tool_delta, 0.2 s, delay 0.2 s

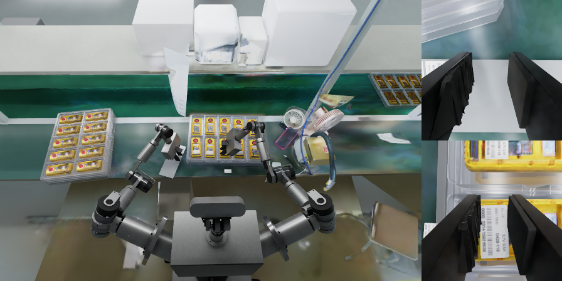R 93 1229 695, -44 90 0, 0 0 100, 23. L -187 1268 673, 24 97 -8, -28 -1 -96, 30. Camera 1315, 1 85 53, 100 -1 0

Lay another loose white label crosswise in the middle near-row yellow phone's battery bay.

R498503501499500502499 L500500500500500500499
